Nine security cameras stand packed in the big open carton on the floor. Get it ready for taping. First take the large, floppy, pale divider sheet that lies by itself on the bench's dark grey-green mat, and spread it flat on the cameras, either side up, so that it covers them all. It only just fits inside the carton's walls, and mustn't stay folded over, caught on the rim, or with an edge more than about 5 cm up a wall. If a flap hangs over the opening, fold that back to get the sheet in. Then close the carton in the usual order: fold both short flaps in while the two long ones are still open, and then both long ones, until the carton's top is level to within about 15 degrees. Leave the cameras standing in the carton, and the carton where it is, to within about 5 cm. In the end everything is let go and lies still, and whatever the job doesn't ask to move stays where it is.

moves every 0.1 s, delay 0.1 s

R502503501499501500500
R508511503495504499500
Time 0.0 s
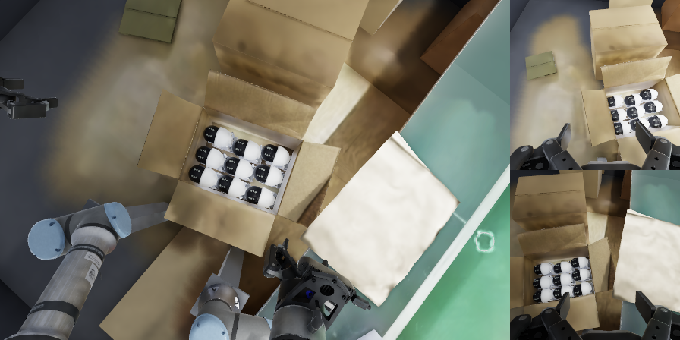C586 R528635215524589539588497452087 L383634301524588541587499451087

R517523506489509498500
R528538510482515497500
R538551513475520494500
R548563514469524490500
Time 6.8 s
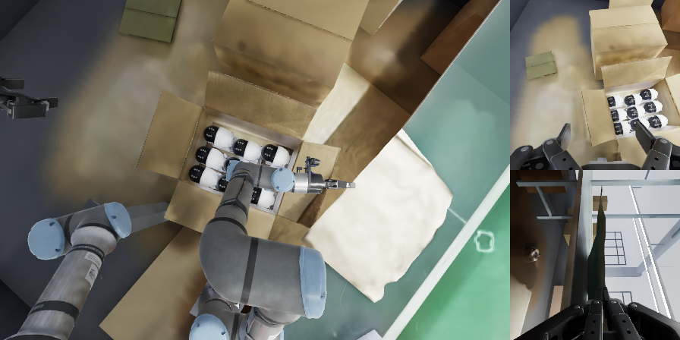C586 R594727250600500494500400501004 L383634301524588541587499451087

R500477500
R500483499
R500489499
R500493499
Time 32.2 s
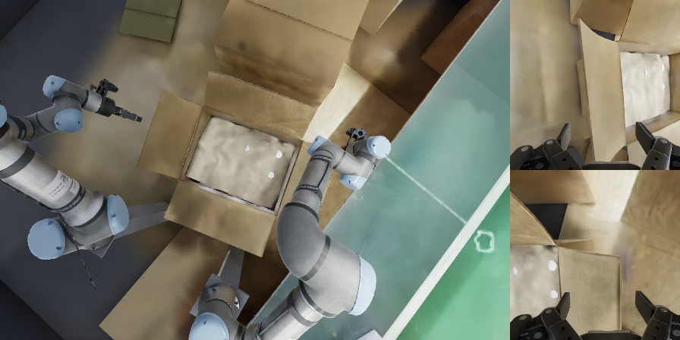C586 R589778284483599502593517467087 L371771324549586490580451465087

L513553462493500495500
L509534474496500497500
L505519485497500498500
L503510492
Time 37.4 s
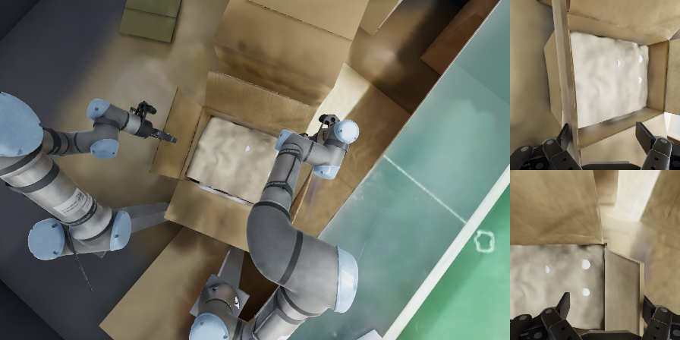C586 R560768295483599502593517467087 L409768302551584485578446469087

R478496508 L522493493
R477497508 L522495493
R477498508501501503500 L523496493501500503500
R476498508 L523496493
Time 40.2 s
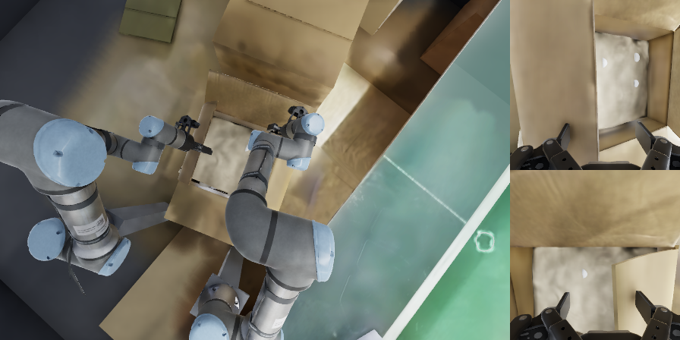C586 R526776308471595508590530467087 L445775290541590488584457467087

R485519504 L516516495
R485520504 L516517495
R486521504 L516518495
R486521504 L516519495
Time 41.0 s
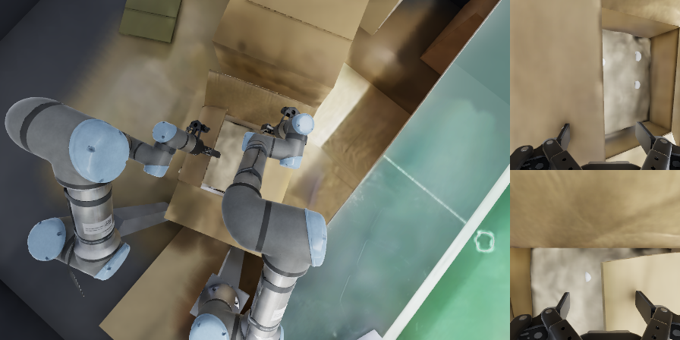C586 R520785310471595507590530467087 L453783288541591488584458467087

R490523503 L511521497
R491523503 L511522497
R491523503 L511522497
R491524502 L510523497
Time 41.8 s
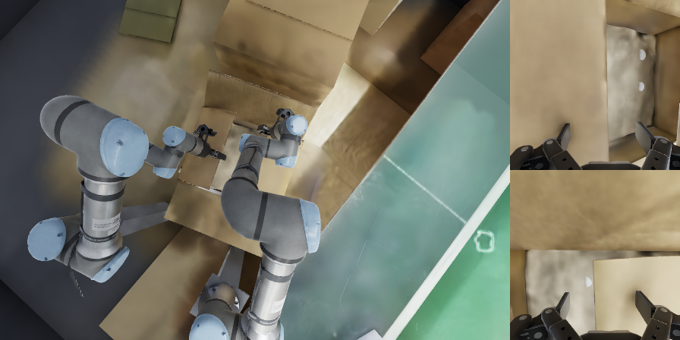C586 R516795312471595507590530467087 L458794286541591488584458467087

R494524501 L506524498
R494524501 L506524498
R494524501 L506524498
R495520501 L505519498
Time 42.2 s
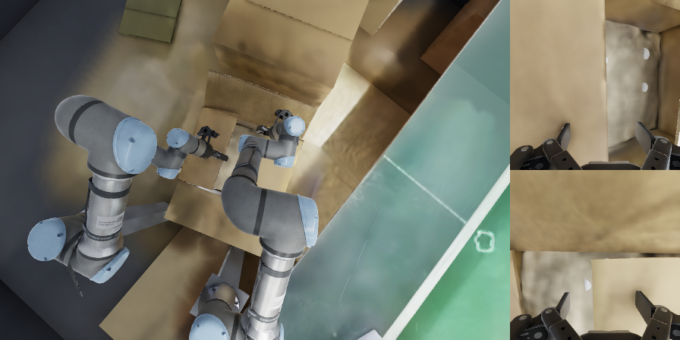C586 R515799313471595507590530467087 L459799286541591488584458467087

R495519501 L505519499
R495518501 L504518499
R495518500 L504518499
R495518500 L504517499
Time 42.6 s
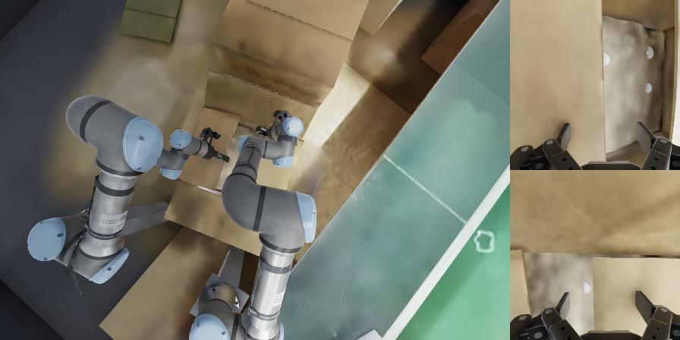C586 R514804313471595507590530467087 L461804285541591488584458467087

R496514500 L503513499
R497510500 L503509499
R498507500 L502505499
R498499499 L501497499
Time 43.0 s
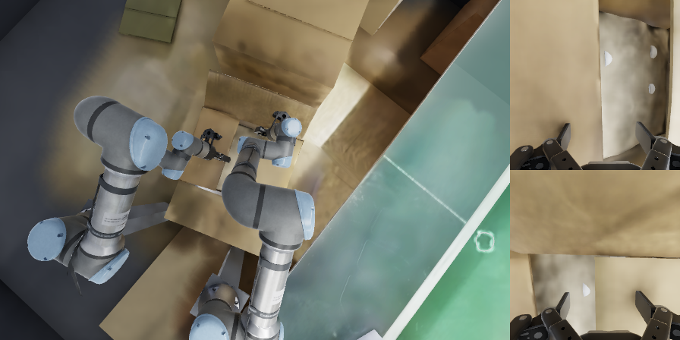C586 R513807313471595507590530467087 L461807285541591488584458467087

R498493499 L501491500
R499486499 L500484500
R499481499 L501479501
R499477499 L501476501
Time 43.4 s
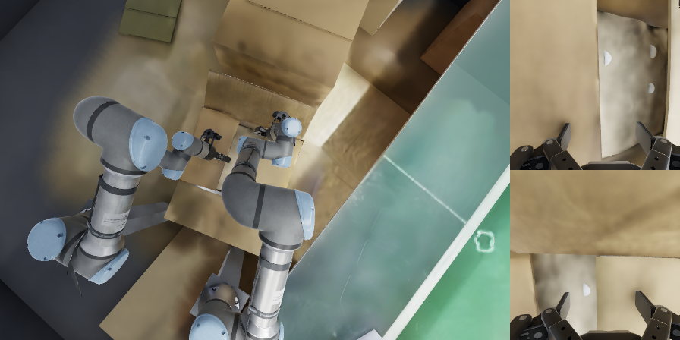C586 R513806313471595507590530467087 L461806285541591488584458467087

R499475499 L501474501
R499480499 L501479501
R499486499 L501485500
R499491499 L501491500
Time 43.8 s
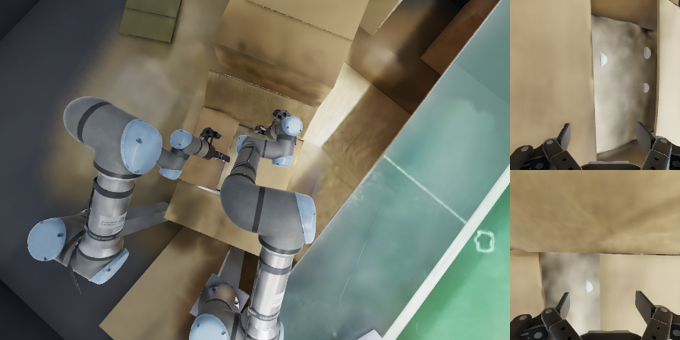C586 R513802313471595507590530467087 L461801285541591488584458467087

R499495499 L500494500
R499497499 L500496500
L500497501
L501498501
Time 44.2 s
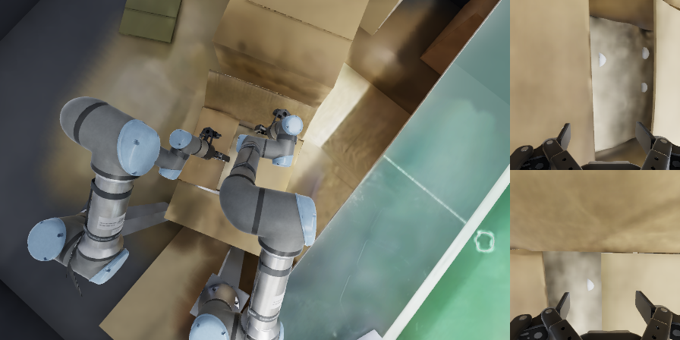C586 R513799313471595507590530467087 L461800285541591488584458467087

hold
hold
hold
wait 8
R501500501500499501500
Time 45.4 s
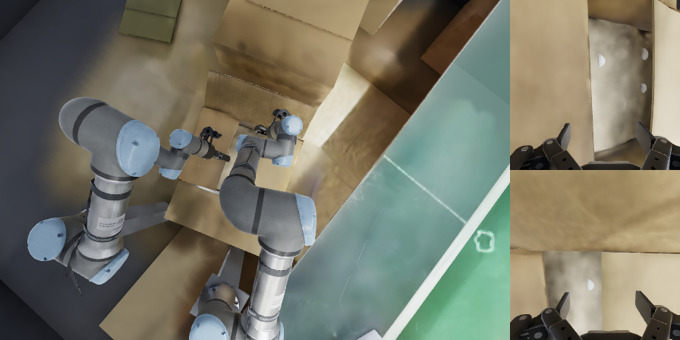C586 R513799313471595507590530467087 L462799285541591489584458467087

R503498504501497500500
R506495507502493499500
R511492511503488497500
R515488516504483495500
R519485521505477493500
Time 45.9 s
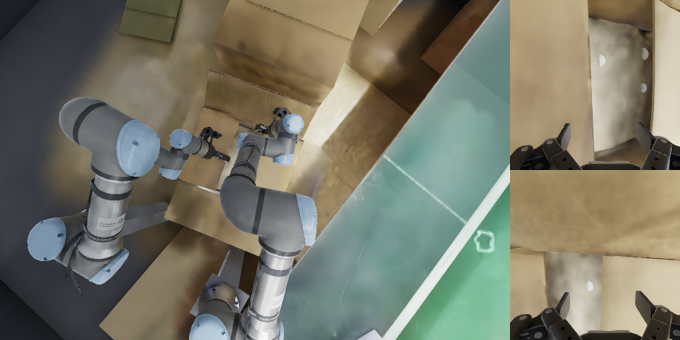C586 R514798315471595507591530472087 L462799285541591488584458467087

R523480525506472491500
R526476528507468490500
R529472530507465489500
R531467532508462489500
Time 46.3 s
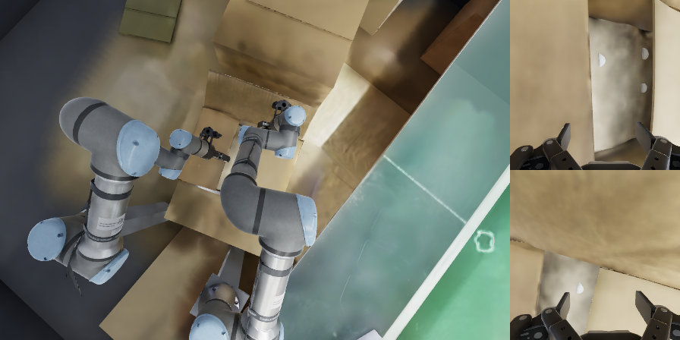C586 R518795320475597506596525491087 L462799285541591488584458467087

R533462533507459488500
R534458534507457488500
R535455533506455488500
R535453532505455488500
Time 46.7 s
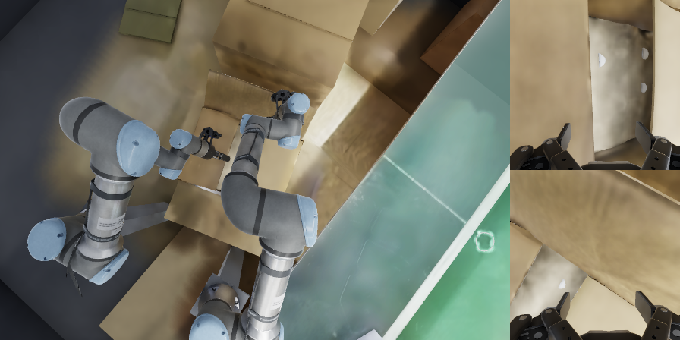C586 R526787328483598505595514528087 L462799285541591488584458467087

R535452530504455488500
R534451527503456488500
R533451525502457489500
R531451522501459489500
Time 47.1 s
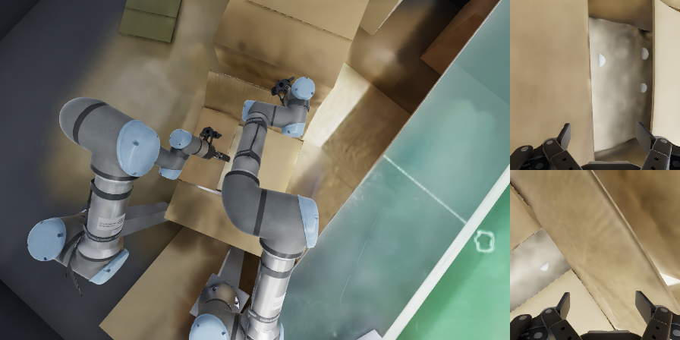C586 R535776335491600504579504562087 L462799285541591488584458467087

R529453519501461490500
R527455517500465491500
R524459514500469492500
R520464511499473493500
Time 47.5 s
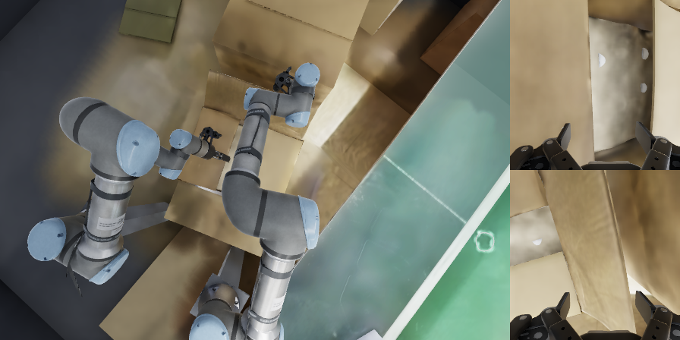C586 R542766340498600503554498584087 L462799285541591488584458467087

R516471509499479495500
R512478506499485496500
R508485504500490498500
R505490502500494499500
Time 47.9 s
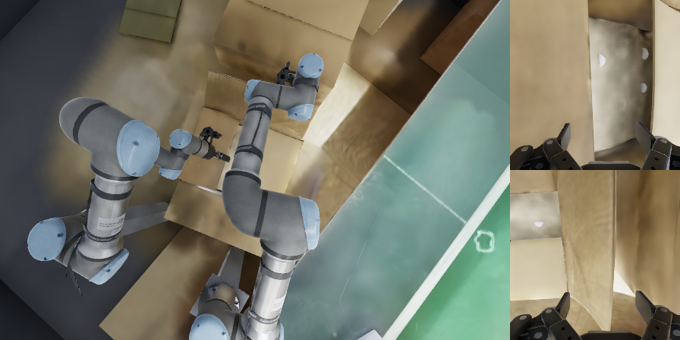C586 R545759342502600503538497592087 L462799285541591488584458467087

R503494501500497499500
R502495500
R502496500
R501496500
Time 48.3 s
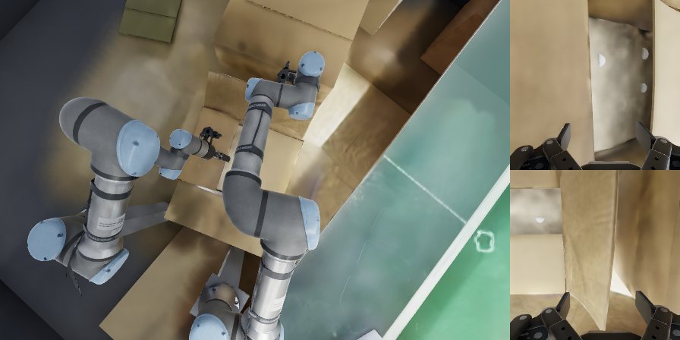C586 R546758343503600502534497594087 L462799285541591488584458467087

R501497500
R500498500
hold
hold
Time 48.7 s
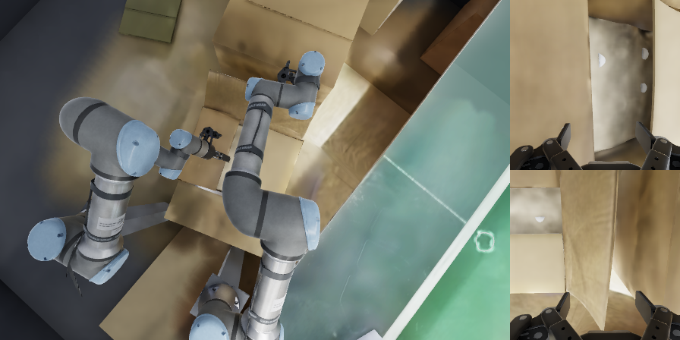C586 R547757343504600503534496594087 L462799285541591488584458467087

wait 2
L497501499499500501500
L489502498495499502500
L478505495490498503500
L465505491485497505500
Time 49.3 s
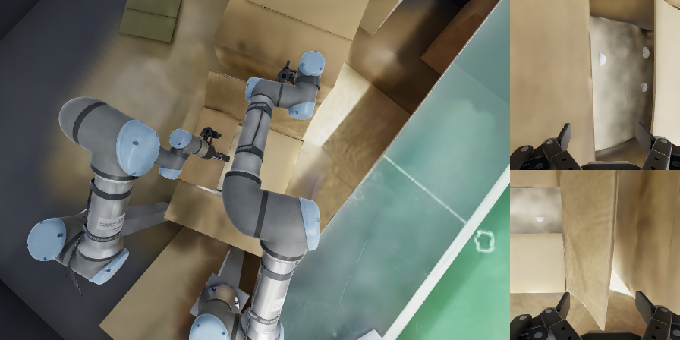C586 R547757343504600503534496594087 L461800285540591487585458468087

L453505485479495505500
L444502479473494505500
L438496472468492505500
L436489465464491503500
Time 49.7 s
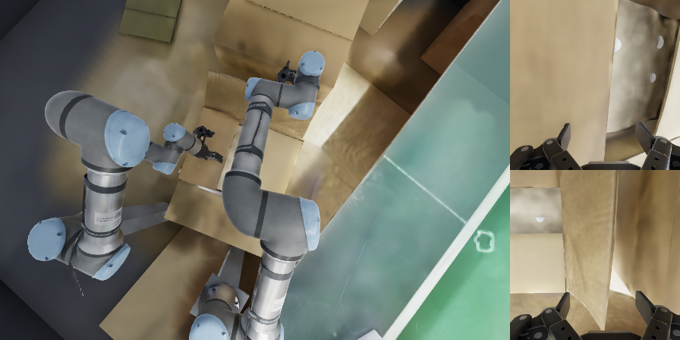C586 R547757343504600503534496594087 L450801282537589474588457478087

L437479460461489501500
L442470457460488499500
L449462457461487496500
L457456459463486494500
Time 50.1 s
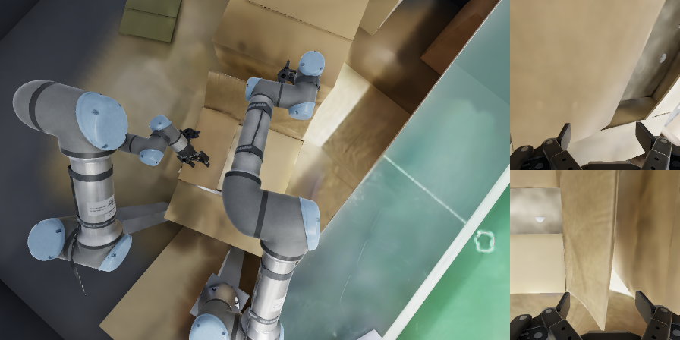C586 R547757343504600503534496594087 L435797273538578450590455499087

L465453463466486493500
L473453469470486493500
L480458475475488493500
L487467483482491495500
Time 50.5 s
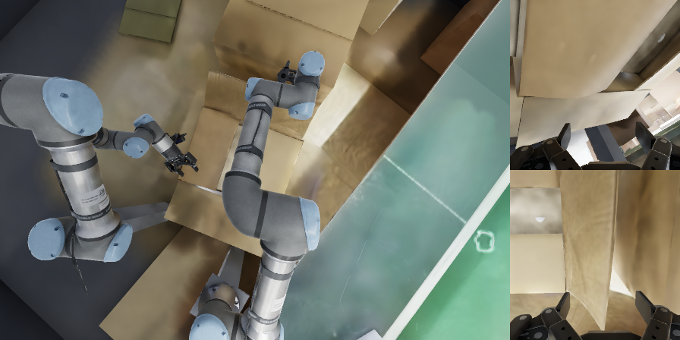C586 R547757343504600503534496594087 L425787264548559435586454523087

L492478490489494496500
L496487495494497498500
L498493497497498499500
L499497499
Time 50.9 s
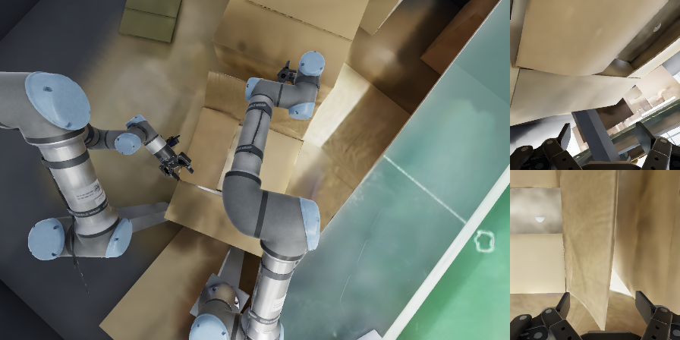C586 R547757343504600503534496594087 L423781260554549432583454533087

hold
hold
L497502501498499500500
L488511504495498502500
L475524506489495504500
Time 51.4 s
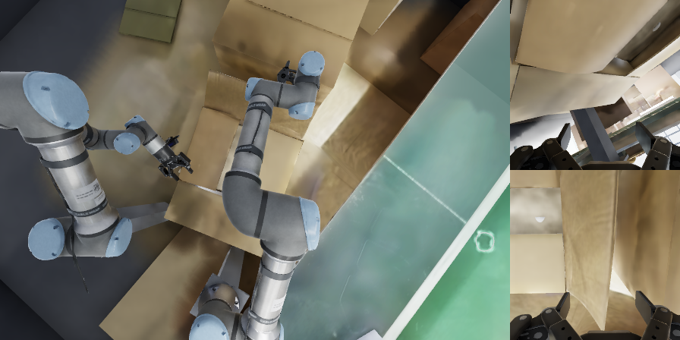C586 R547757343504600503534496594087 L423780260555548432582455534087

L458539506481492506500
L443552503474490508500
L432562496467488508500
L425568485462486506500
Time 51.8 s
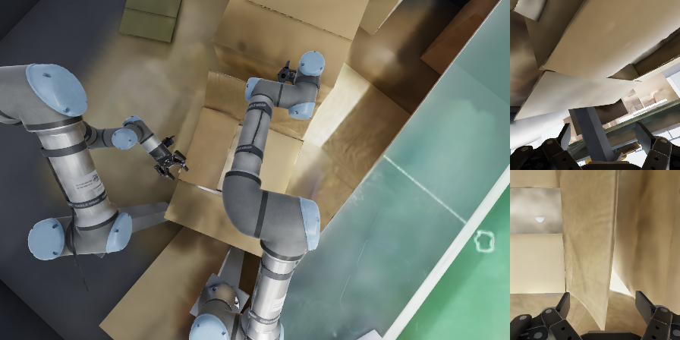C586 R547757343504600503534496594087 L414788262557541429582464545087

L424570472459486504500
L429568460457486500500
L439563449458487496500
L451555443460488492500
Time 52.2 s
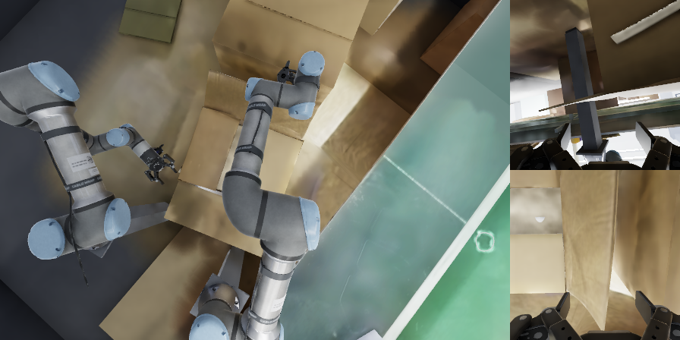C586 R547757343504600503534496594087 L395804257565519426576485563087

L465547441464489489500
L477538444469491488500
L487529451475493488500
L494520462482495491500
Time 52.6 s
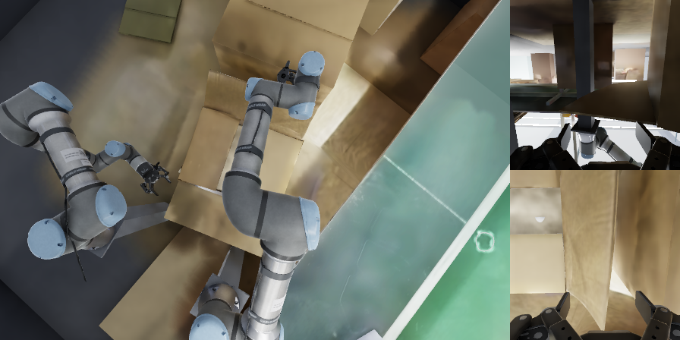C586 R547757343504600503534496594087 L385816244572492431569501572087

L498512475489497494500
L500507485494498496500
L501504491497499498500
L501502495
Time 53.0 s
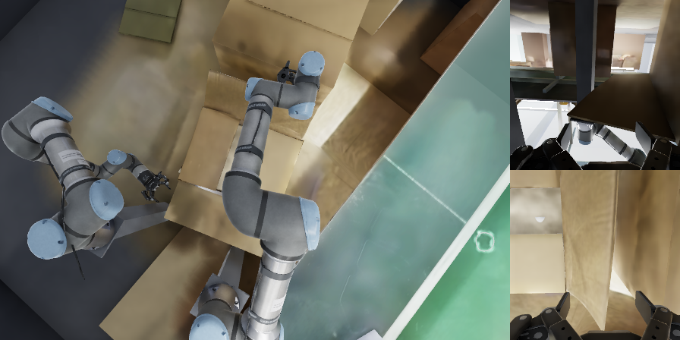C586 R547757343504600503534496594087 L384820238574480435567505574087

L501501497
L501501498
L500501498
hold
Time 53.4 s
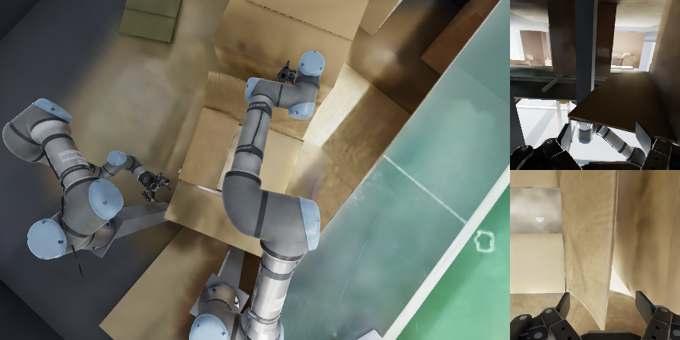C586 R547757343504600503534496594087 L384820237574479436566505575087

hold
hold
hold
hold
R500505500 L506500499500500500473
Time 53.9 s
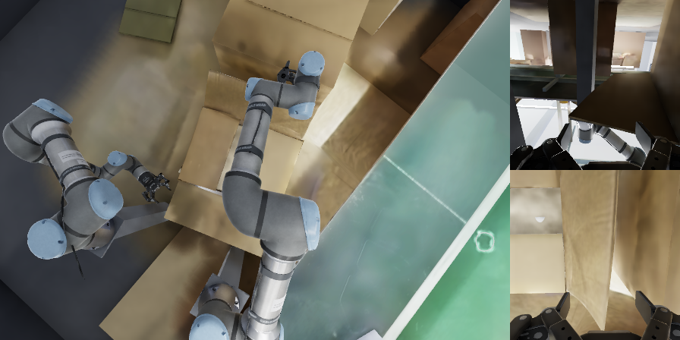C586 R547757343504600503534496594087 L384821236574478436566505575087

R500510499 L512500497501500500473
R500514499 L517500495501500500473
R500518498 L520500493
R499520497 L522500492501500499460
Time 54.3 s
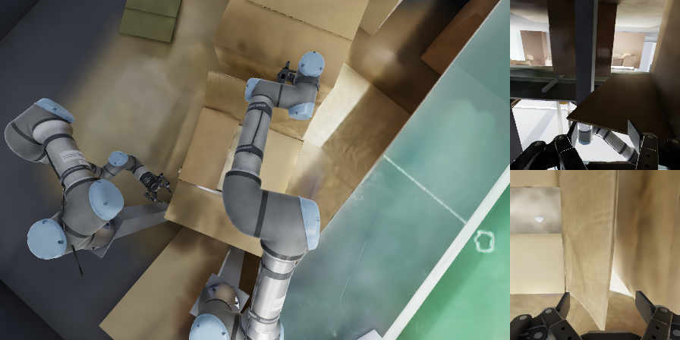C586 R547758343504600503534496594087 L386821236574479436566505575065

R499521496 L523500492501500499460
R499522496 L524500491501500499460
R499522496 L524500491501500500460
R499523496 L524500491500500500463
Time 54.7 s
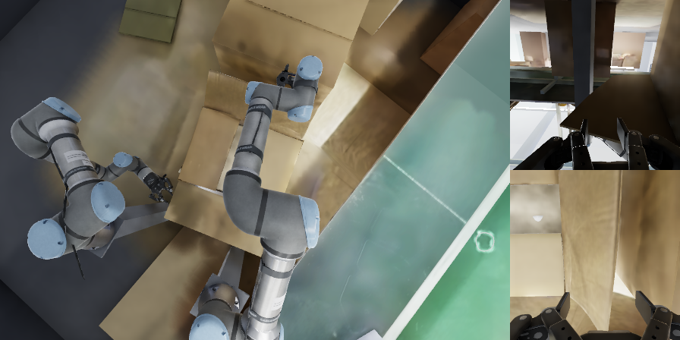C586 R546763342504600503534496594087 L391821234574479435567504575035

R499523496 L524500491500500500479
R499523496 L524500491500500500486
R499519496 L520499493501500500486
R498520495 L516496494498499501493
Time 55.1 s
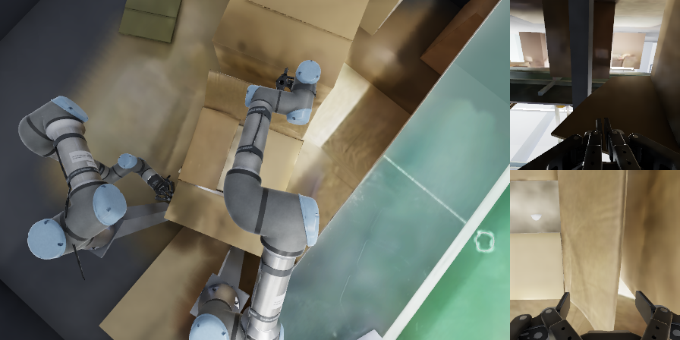C586 R546768341504600503534496594087 L397821232574480435567504575007

R498521495 L511492496496499501493
R498523494 L508489498494499502493
R498524494 L507487499493499503494
R497525493 L506486499492499503500
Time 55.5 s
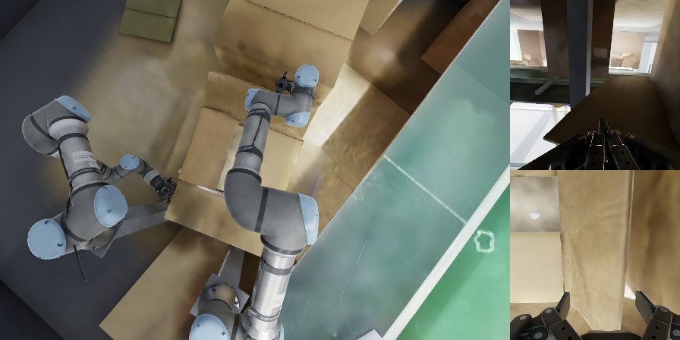C586 R546771340504600503534496594087 L400820231574479436566506575001

R497525493 L505486500492499504500
R497526493 L504485501492499504500
R496517489 L503484502490498505500
R495509486 L502482502489498505500
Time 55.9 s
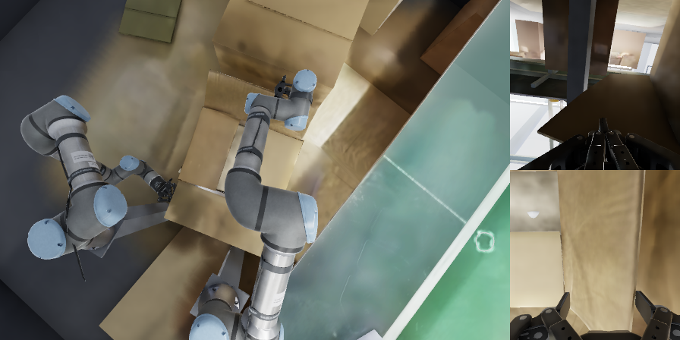C586 R545778339504600503534496594087 L401817231575477438565513575000

R493501483 L501481503488498506500
R492493482 L501480503487498506500
R493490483 L500481503488498505500
R492490482 L500483503489499505500
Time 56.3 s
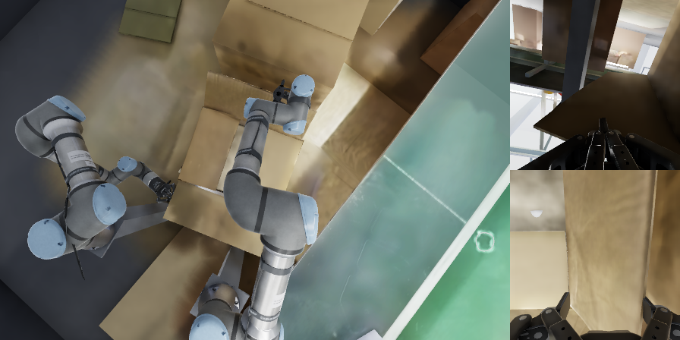C586 R544779335504600502534496594087 L402813231577475441564522574000

R492489482 L500484503490499504500
R492489481 L500486504491499504500
R492488480 L500486504491499504500
R492488480 L500487504491499504500
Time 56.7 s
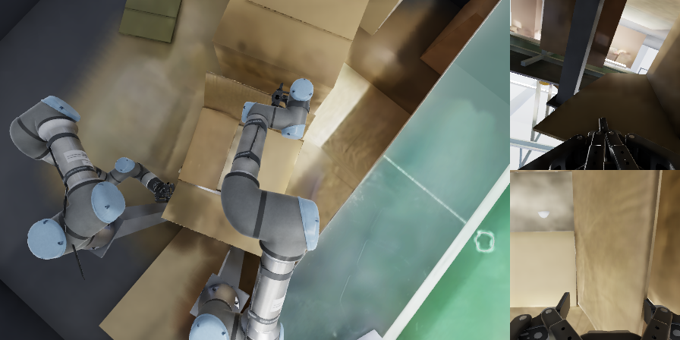C586 R542777330503600502534497594087 L402809231579472445562532572000

R492488480 L501487504491499504500
R492488481 L501488504491499504500
R492489481 L501488504491499503500
R492490480 L501489504491499503500
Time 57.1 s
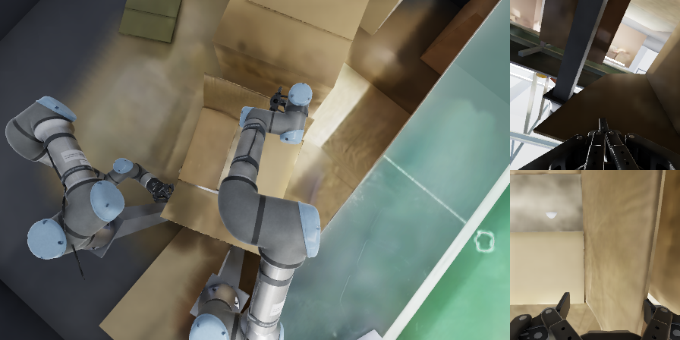C586 R541774326503600502534497594087 L402806232580471447560539570000

R492490479 L501489504491499503500
R492491479 L501489505491499503500
R492491478 L501489505491499504500
R492491478 L501489505491499504500
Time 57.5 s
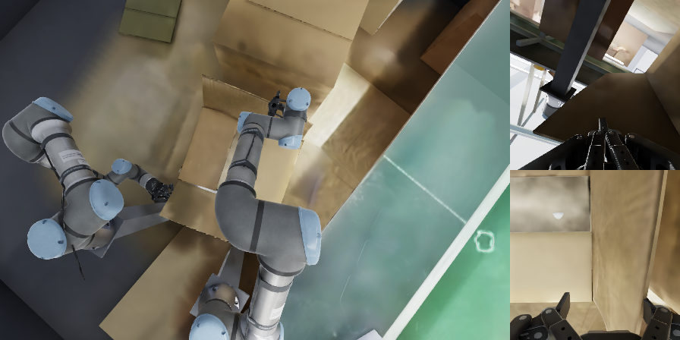C586 R539772320503600502534497594087 L403804233581469450558546567000

R492491480 L501490505491499504500
R492493479 L501491505491499504500
R491495479 L501491505491499504500
R491497478 L501491505491499504500
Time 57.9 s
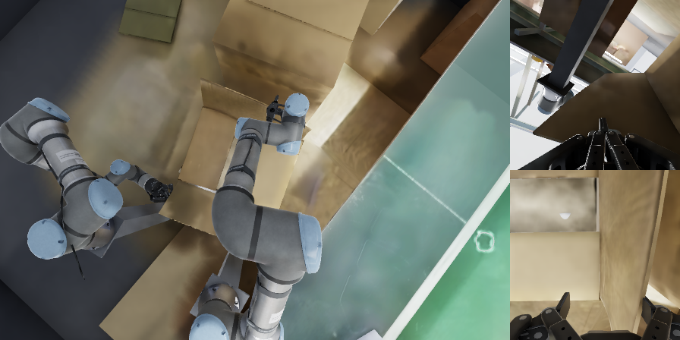C586 R537770315503600502534497594087 L403801234582468453556553563000

R491498478 L501491506491499504500
R491498477 L501491506491499504500
R491498477 L501491506491499504500
R492498479 L501492506492499504500
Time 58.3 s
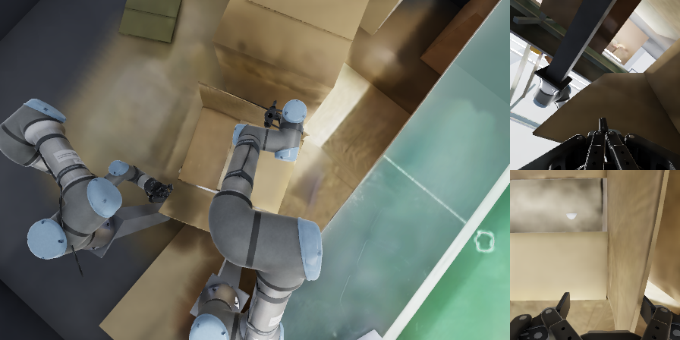C586 R535770310503600502534497594087 L403799235584467456554560559000

R492501479 L501492506492499504500
R492503479499500500500 L501492506492499504500
R492505479 L501492507492499505500
R492506479 L502492507492499505500
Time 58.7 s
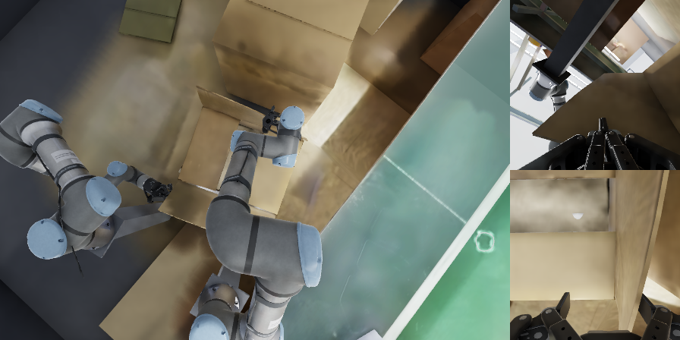C586 R533770304503600502534497594087 L404797236585467459552565555000

R492507479 L502492507492499505500
R492507478499500501500 L502492507491499505500
R492507480 L502493506492499505500
R492508480 L501493507492499505500
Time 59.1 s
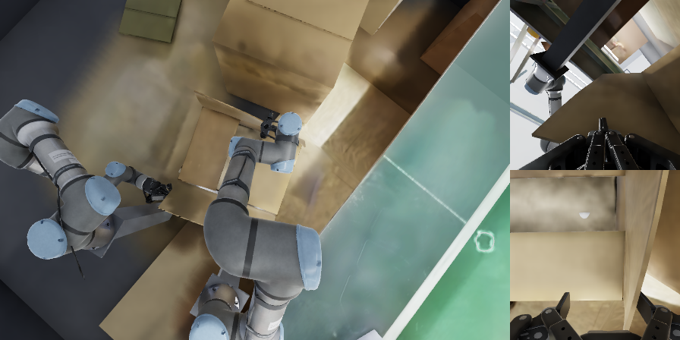C586 R531772299503600501534498594087 L404796237587468462549571551000

R492509481 L501493507492499506500
R492510481 L501493507493499506500
R492511480 L502493507493499507500
R492511480499500500500 L502493508493499507500
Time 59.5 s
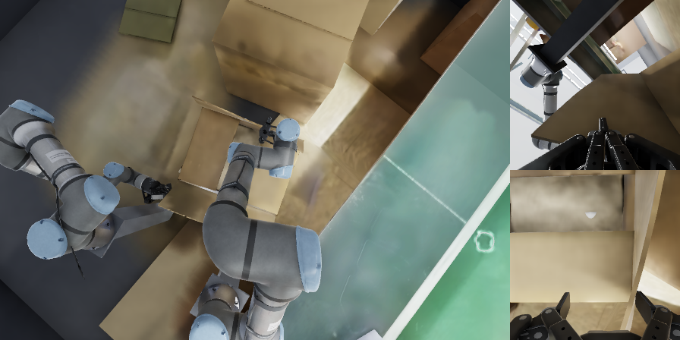C586 R530774294503600501534499594087 L405794239588469465545576546000

R493512480 L502493508492499507500
R493511481 L502494507493499506500
R494512483 L502494507493499506500
R494514483 L502495508493499506500
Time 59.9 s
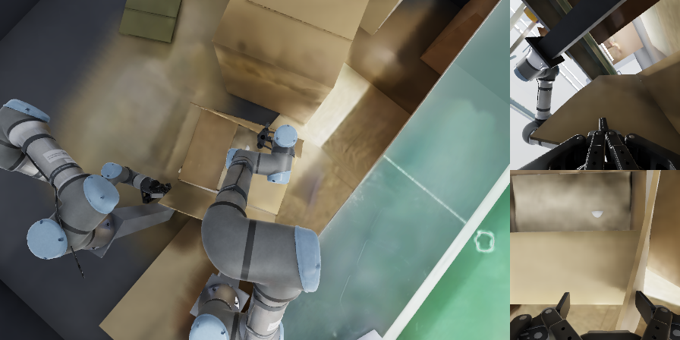C586 R528777290503600500534499594087 L405793240590472467540581542000

R494515484 L502494508493499506500
R494517483 L502494508493499506500
R494519483 L502494508493498507500
R494519483 L502495508492498507500
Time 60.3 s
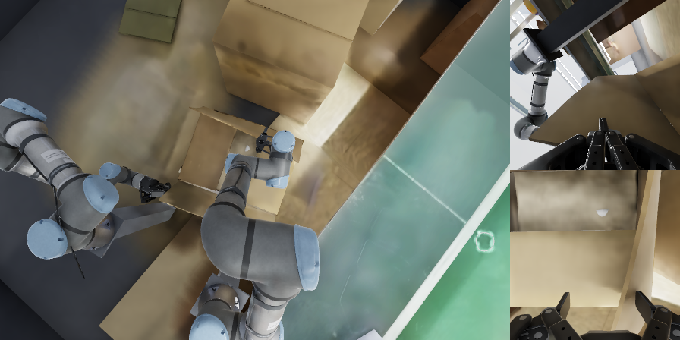C586 R527780286503600500534499594087 L406792241591474469537585537000

R494518484 L502495508493498506500
R494519485 L502495508493499506500
R495520486 L502495508493499506500
R495521486 L502495509493499506500
